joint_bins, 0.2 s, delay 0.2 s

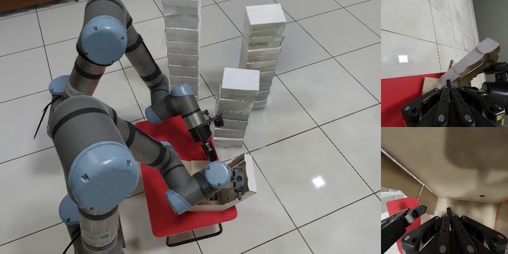R joints -78 -103 -139 -17 109 31, 427 -206 15, 11 36 -93, -27 -89 -37, 1. L joints -100 -121 -130 8 44 -22, 461 -162 53, 20 -76 -61, -9 -64 76, 0. Camera 189 -703 1088, 18 57 -80, 95 -31 0

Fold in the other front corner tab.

128 128 128 128 128 128 1 132 134 122 122 127 137 0
